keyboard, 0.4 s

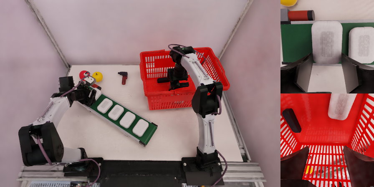R 167 730 567, 4 100 6, 5 6 -100, 78. L -309 749 491, 35 69 63, 83 8 -55, 60. Camera 872, -2 83 56, 100 2 0

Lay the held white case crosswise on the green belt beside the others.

R> d6 f25 s9 k2 e4 l2 L> f2 w1 x41
